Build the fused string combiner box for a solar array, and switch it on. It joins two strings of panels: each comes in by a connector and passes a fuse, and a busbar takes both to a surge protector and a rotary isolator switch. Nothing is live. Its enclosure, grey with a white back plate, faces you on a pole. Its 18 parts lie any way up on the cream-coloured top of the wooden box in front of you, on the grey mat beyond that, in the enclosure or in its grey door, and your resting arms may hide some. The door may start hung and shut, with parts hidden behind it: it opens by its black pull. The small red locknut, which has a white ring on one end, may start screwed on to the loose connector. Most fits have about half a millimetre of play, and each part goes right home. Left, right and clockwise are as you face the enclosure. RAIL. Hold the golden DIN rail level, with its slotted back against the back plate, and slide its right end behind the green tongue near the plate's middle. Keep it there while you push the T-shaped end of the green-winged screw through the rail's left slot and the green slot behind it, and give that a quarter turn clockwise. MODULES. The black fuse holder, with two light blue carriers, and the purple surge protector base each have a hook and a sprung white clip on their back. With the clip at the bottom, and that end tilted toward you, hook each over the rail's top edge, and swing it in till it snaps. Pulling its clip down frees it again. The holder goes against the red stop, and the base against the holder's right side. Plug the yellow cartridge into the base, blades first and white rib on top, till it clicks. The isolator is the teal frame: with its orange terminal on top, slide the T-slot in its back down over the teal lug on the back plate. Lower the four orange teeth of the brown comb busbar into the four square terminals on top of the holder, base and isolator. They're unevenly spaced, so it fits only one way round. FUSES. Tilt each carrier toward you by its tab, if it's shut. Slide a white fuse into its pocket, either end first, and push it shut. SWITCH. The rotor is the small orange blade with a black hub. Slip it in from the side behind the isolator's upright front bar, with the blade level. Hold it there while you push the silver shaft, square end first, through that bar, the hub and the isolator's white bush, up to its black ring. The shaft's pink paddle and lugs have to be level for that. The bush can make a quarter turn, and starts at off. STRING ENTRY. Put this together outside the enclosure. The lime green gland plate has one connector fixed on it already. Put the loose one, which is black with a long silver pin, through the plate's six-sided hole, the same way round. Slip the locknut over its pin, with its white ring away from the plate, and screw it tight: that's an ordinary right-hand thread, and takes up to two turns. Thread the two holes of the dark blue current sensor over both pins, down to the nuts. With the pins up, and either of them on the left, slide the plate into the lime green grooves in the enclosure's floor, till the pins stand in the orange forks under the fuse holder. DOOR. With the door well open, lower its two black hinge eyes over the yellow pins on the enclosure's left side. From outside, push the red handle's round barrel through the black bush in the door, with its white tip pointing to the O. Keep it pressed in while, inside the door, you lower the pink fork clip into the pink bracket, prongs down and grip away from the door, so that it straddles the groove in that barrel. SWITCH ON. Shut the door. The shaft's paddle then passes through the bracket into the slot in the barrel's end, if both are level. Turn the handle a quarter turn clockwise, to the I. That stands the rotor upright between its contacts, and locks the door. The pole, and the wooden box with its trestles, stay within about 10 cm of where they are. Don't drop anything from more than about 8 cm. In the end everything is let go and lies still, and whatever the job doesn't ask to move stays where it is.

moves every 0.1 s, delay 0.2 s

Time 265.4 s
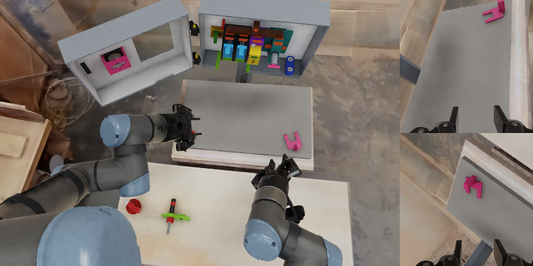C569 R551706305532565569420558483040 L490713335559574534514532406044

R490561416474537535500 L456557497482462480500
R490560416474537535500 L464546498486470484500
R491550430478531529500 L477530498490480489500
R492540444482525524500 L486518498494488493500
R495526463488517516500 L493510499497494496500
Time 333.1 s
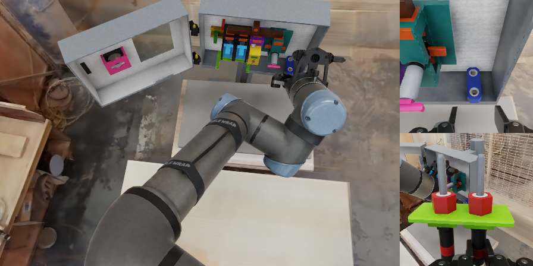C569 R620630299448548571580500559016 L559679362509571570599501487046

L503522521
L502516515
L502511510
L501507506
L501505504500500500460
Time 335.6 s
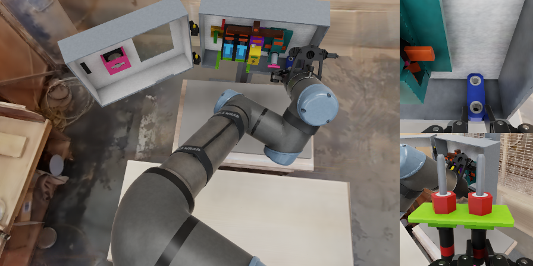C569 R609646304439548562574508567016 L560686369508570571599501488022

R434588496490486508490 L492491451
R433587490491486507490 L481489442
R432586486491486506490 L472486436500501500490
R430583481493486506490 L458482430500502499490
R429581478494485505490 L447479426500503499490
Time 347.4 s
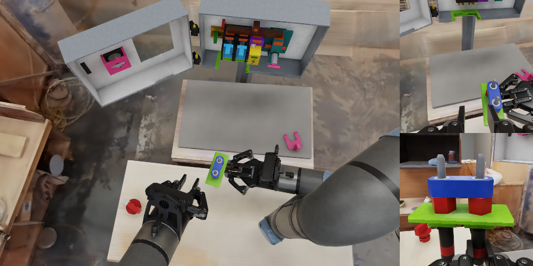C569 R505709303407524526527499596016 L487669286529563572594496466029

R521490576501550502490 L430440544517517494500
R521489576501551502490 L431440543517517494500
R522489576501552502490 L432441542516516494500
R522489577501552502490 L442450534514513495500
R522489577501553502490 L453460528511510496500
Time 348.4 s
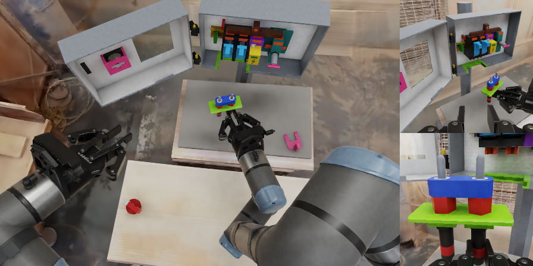C569 R516704350476522594597499525016 L454643305555542572580500440029

R511497546501516500490 L498499501
R509499531501509500490
R506500519500504500490
R504501511
R502501505
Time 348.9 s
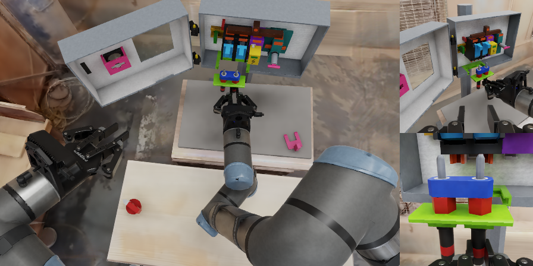C569 R519702366502521598600500498016 L453642306556541572579500439029

R501502503
R501502501
R501502501
hold
hold
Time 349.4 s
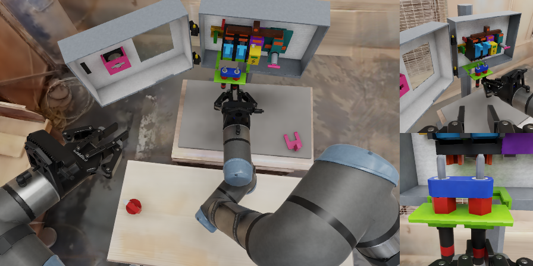C569 R520702368503521598600500497016 L453642306555541572579500439029

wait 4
R501500500501502500490
R503500501501503500490
R503500503501503500490
R502500504
R501500504
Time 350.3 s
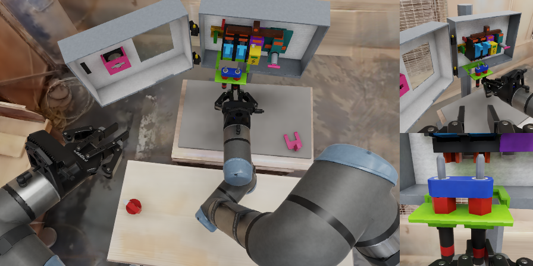C569 R521703369504521598600500496016 L453642306555541572579500439029

R501500504
R501500504
R501500504
R501500503
R500500503
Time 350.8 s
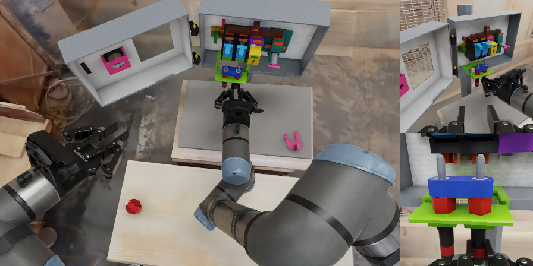C569 R521703370505521598600500494016 L453642306555541572579500439029

R500500503
R500500503
R500500503
R500500503
R501501504
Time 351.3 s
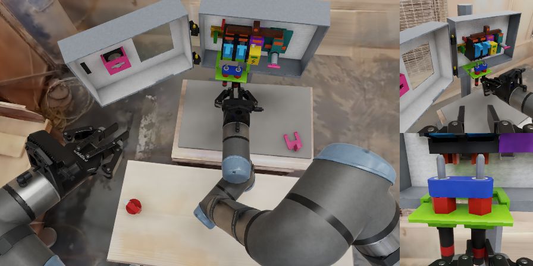C569 R521702370506521598600500494016 L453642306555541572579500439029

R501501504
R501501505
R501501506
R501501506
R501501507
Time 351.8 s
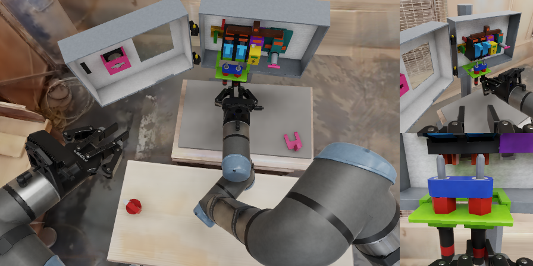C569 R521702372506520598600500494016 L453642306555541572579500439029

R501501507
R501501507
R501501507
R501501507
R501501507
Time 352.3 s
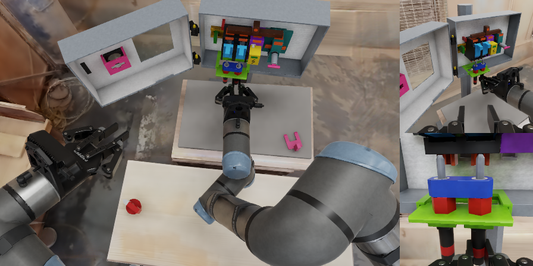C569 R521702373506520598600500494016 L453642306555541572579500439029

R501501507
R501501507
R501501506
R501501506
R501501506
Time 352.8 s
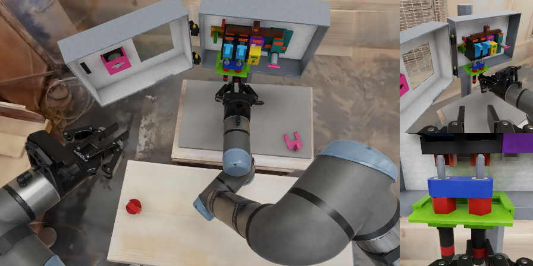C569 R522702375506520598600500494016 L453642306555541572579500439029

R501501507
R501501507
R501501506
R501501505
R501501505
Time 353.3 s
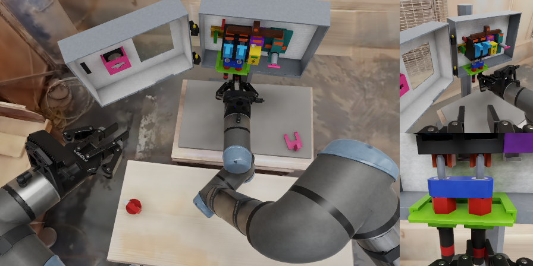C569 R522702377506520598600500494016 L453642306555541572579500439029

R501501504
R501501504
R501501504
R501501504
R501501504
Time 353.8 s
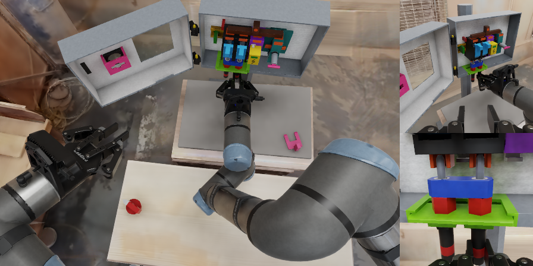C569 R522702379506520598600500494016 L453642306555541572579500439029

R501501504
R500501504
R501501503
R501501503
R500501503
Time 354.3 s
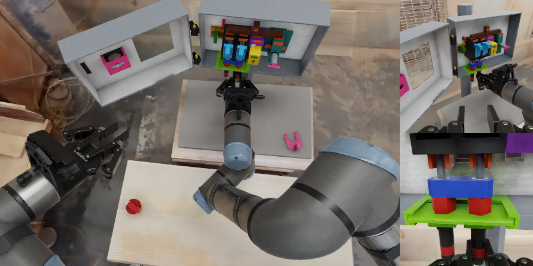C569 R522702380506520598600500494016 L453642306555541572579500439029

R500501503
R500501502
R500501502
R500501502
R500501502
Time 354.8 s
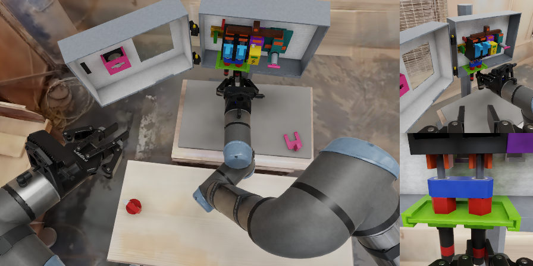C569 R523702381506520598600500494016 L453642306555541572579500439029

R501501503
R501501503
R500500500
hold
hold
R500499498
R500499498
R500499498
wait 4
R500498499
R500498499
R500497499
R500497500
R500497500
R500497500
R500497501
R500497501
R500497501
R500497502
R500497502
R500500500
hold
hold
hold
R500500500500500500514
R500500500500500500508
R500500500500500500508
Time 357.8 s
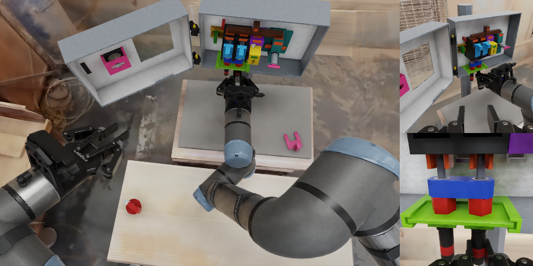C569 R523702381505521598600499495016 L453642306555541572579500439029

R500500500500500500508
R500500500500500500507
hold
hold
hold
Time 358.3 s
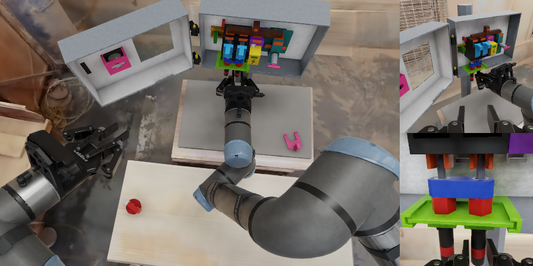C569 R523702381505521598600499495024 L453642306555541572579500439029

R500499495 L499496506498501503540
R499498489 L499492513495502506540
R498495475 L497481530489505515540
R497492462 L496472546483508522540
R504495451494499500500 L494464560477511530540
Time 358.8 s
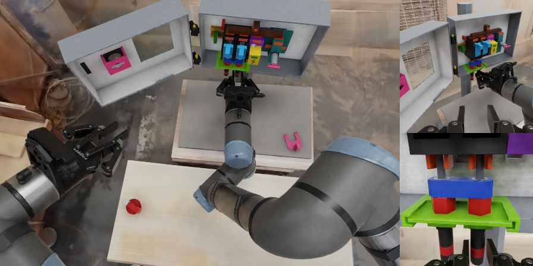C569 R523702380505521598600499495024 L453642307555544571579500438035

R512498444489498499500 L493459571474513535533
R532511441475496498512 L492461578471514538519
R549522440464494496512 L493464581470514539518
R562532439454493496512 L493473581470514540511
R573538438448492495512 L493481581470515540500
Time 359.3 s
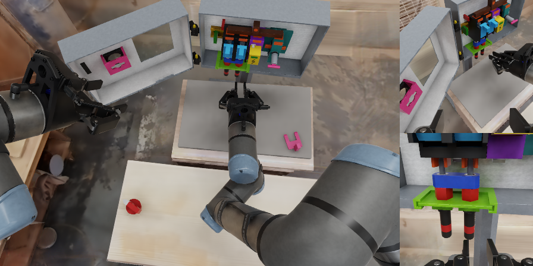C569 R526702365503533594600497497024 L450630327543577547569506428085

R578542436445492495506 L493492579470515540500
R581543435444492495500 L493500577470515539500
R581543434443492495500 L494505572472514537500
R581541434443492495500 L494509568473513535500
R578539436444492496500 L495509556478511529500
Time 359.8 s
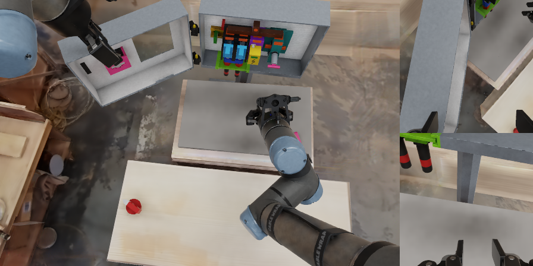C569 R549713348500577564599492509036 L447626351511598514554506416087

R575535438446493496500 L496508545483509523500
R562527449455494497500 L498506530489506515500
R549521459464495498500 L499504518493504509500
R532513473476497499500 L500502509496502505500
R519508483486498499500 L500501504498501502500
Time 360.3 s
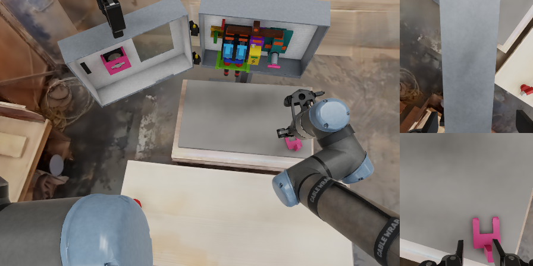C569 R571725331503599515598494521036 L445629365487599494545501411087

R510505491492499500500 L500501502
R505503495496499500500
R503502498
R501502499
R501502499
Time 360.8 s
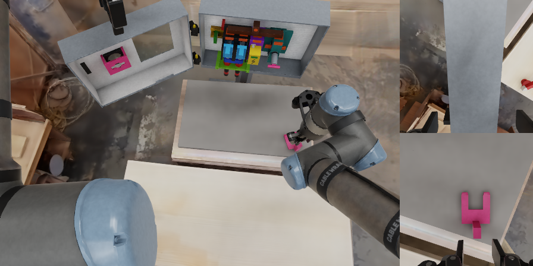C569 R575726327503600503597496523036 L445629366485599493544500410087

hold
hold
hold
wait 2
L499506499
L498513499
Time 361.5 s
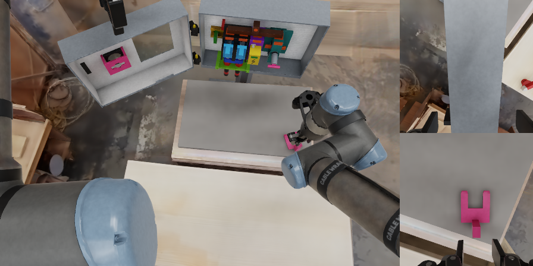C569 R576727327503600502597496524036 L445629366485599493544500410087

L496523498
L494531497
L494535497
L493536497
L494530497
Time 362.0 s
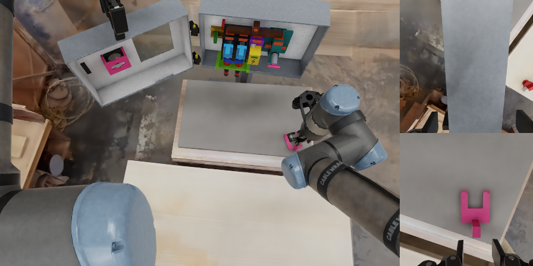C569 R576727327503600502597496524036 L444635366485599492544500410087

L495524498
L498516494500497501500
L501509490500494501500
L506504479500487501500
L510501469500481500500
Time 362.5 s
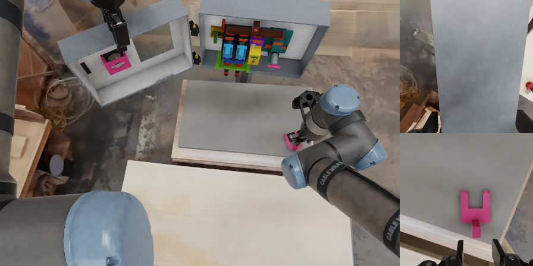C569 R576727327503600502597496524036 L443643365485599492545500411087

L518500459500474500500
L524499451500469500500
L530499448500465500500
L535499447500463500500
L537500451500464500500
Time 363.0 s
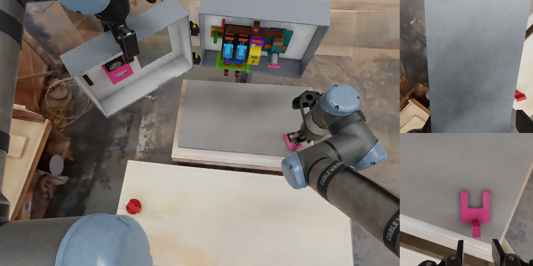C569 R576727327503600502597496524036 L447644355486598489562500422087

L538500455500466500500
L534500462500472500500
L528499472500478500500
L519499482500485500500
L512499489500491500500
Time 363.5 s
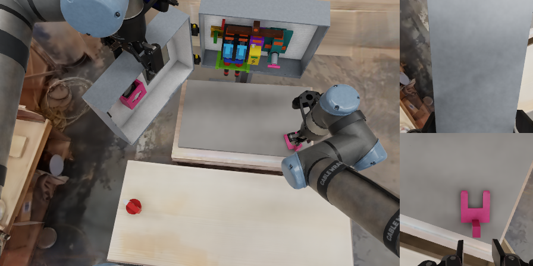C569 R576727327503600502597496524036 L458644341491599485587500451087

L506499494500495500500
L503499497
L502499498
hold
hold
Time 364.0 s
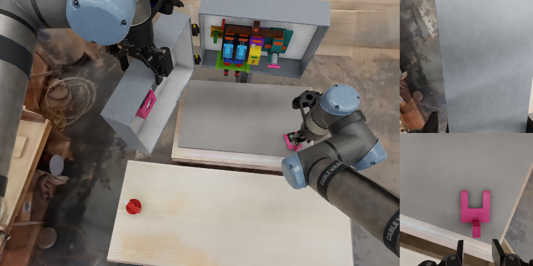C569 R576727327503600502597496524036 L461644338492599485590500457087

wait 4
L501497500
R499500501501501499500 L503493500500499500500
L505481501500497500500
L507469502500496500500
L508453505500497500500
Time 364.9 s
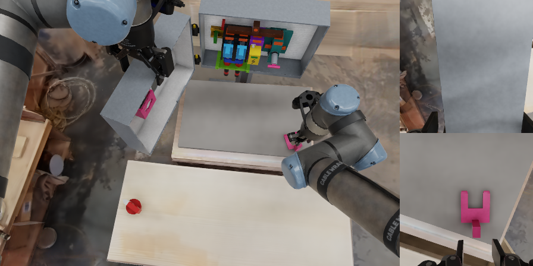C569 R576726327503600502597496524036 L462643338493598484591500458087

L508441508
L503445495500495500500
L498452481501492500500
L490473454502486500500
L484490432503481500500
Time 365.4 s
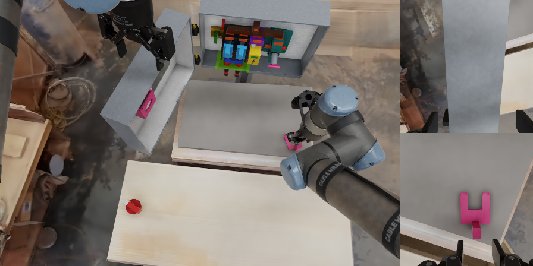C569 R575727327504600503597495523036 L464629339493599484592500461087

L479504414504477500460
L476514404504475501460
L474523400504473501460
L474529400504473501490
L473538405504471500463
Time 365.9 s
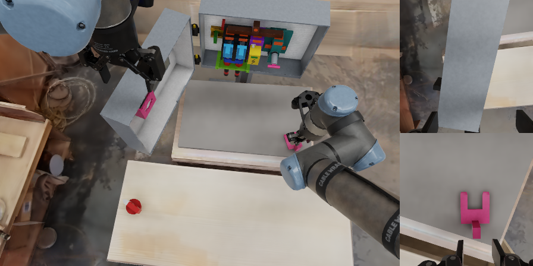C569 R575727327504600503597495523036 L460626319496599486598501479082

L473546410504471500477
L473558419505469500491
L473567425505468500493
L473577435505468500500
L473585442504467500500
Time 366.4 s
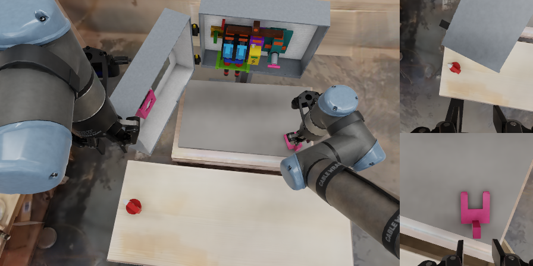C569 R575727327504600503597495523036 L452637290499599490600502509041

L474592453504468500500
L475596462504469500500
L477600474504470500500
L479602483504471500500
L480605494503473499500
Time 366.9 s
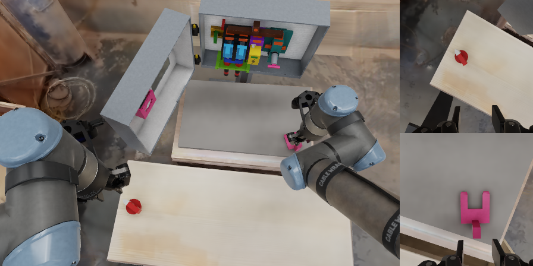C569 R575727327504600503597495523036 L444662274501600494591501541039

L482607502503474499500
L483608507503475499500
L483609510503476499500
L484607511503476499500
L485605512503477500500
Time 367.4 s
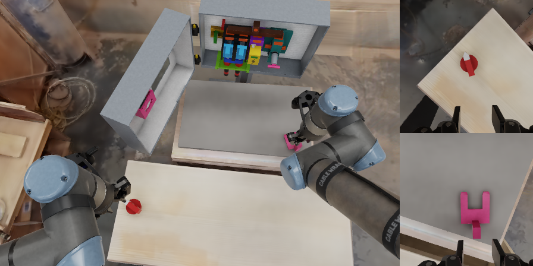C569 R575727327504600503597495523036 L438694273503600499576499565039

L488587509502481500500
L490571507502485500500
L494547504501490500500
L496529502500494500500
L498516500500496500500
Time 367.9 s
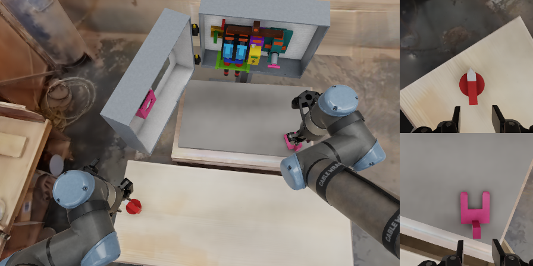C569 R575727327504600503597495523036 L434722276503600502560497580039

L499508500
L499504499
L499502499
hold
hold
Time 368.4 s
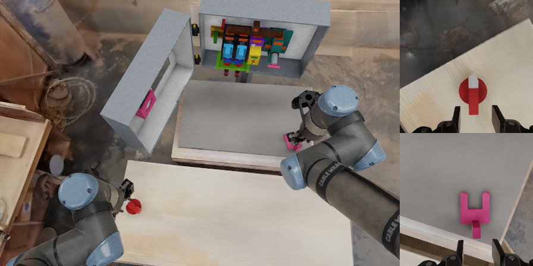C569 R575727327504600503597495523036 L433727276503600503557496582039

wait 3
R501506500 L501505501
R502512500 L501511501500500499500
R503524499 L502523501
R505535498499500501500 L502533501500500498500
R505543499 L503541501
R504547499 L503545501
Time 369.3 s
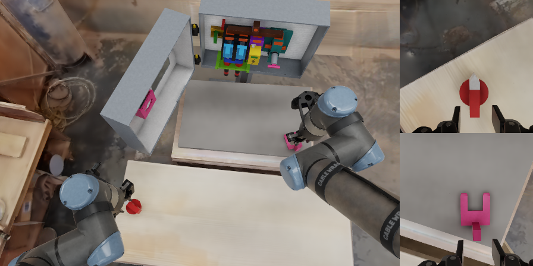C569 R576729328504600503597495523036 L433730276503600502556496583039

R503544499 L503542501
R502540499 L502538501
R502531499 L502529500
R502523499 L502521500
R501515498 L502513500
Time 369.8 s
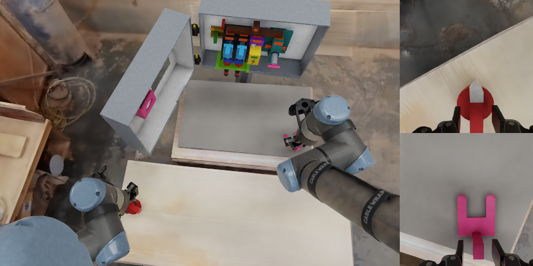C569 R576741328503600503597496523036 L433742277504600502556496583039

R501510498 L501507500
R501506498500500500464 L501504501500500499460
R501504498500500500464 L501502501500500499460
R501503498500500500464 L501501501500500499460
R501503498
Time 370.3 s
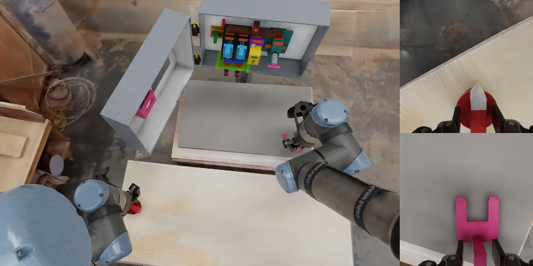C569 R577745328503600503597496523036 L434746277504600502556496583039

R500503499499500500474 L500500501500500500471
R500502499499500500488 L499499501500500500483
R500502499499500500488 L499499501500500500483
R501502499499500500488 L499499500500500500483
R501502499 L499499500
R501502499 L500499500
R501502499
R501502499
R501496499 L500493500
R501491499 L500487500
R501475499 L499471500
R500460499 L499457500
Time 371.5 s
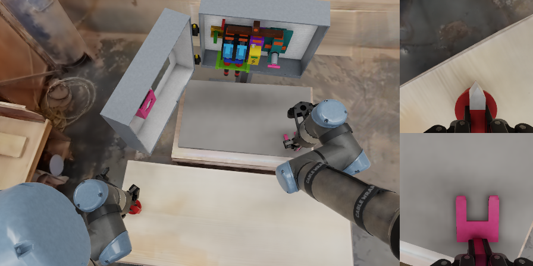C569 R577745328503600503597497523013 L434746277506600502556495583017

R495445501499502502490 L498446508500504497490
R489436502499505505490 L497439516499507494490
R472430503496515513490 L495441536497517484490
R458427504493524521490 L492443554495526476490
R444426506490532528490 L490446570493533469490
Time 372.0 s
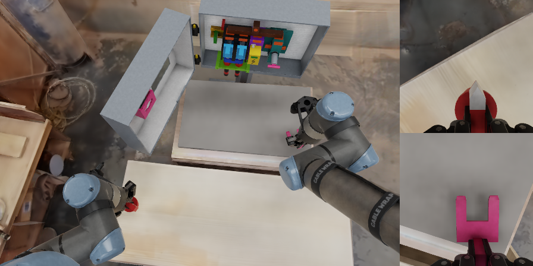C569 R576734327502600501598498521013 L434734278508600501558494581017

R434425507488538533490 L488448580492538464490
R429424508487541536490 L487448584493540461490
R426423508487542538490 L488448586493541459490
R426423508487542538490 L490445583496539457490
R426423509487542538490 L492443579499536455490
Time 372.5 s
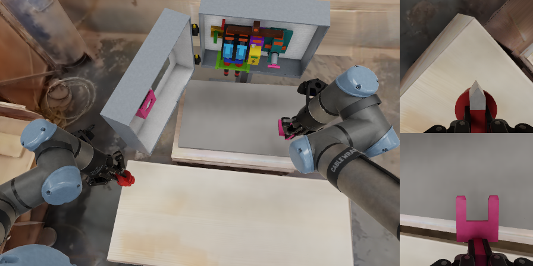C569 R557711328469595495594530483013 L430718302540590485579474555017

R428425509487541537490 L496438573502532453490
R431428507487540537490 L499434568505528451490
R434431507487538535490 L503429561508522449490
R436433506488536534490 L506424555511518447490
R438435505488534533490 L509421548513513446490
